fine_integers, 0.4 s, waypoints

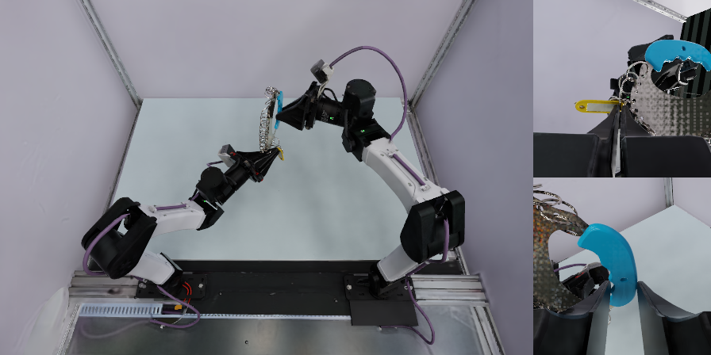R 371 -18 354, 35 94 -2, 89 -34 -29, 27. L 295 8 283, 71 -68 18, 18 42 89, 2. Camera -192 11 952, 52 2 -85, 1 -100 -1
37114,-1844,35443,-15585,-7706,-12468,2700,29536,753,28283,11356,8212,3067,177

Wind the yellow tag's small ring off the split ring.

37270,-2020,35460,-15617,-7421,-12266,0,29514,729,28401,11948,8476,3104,0
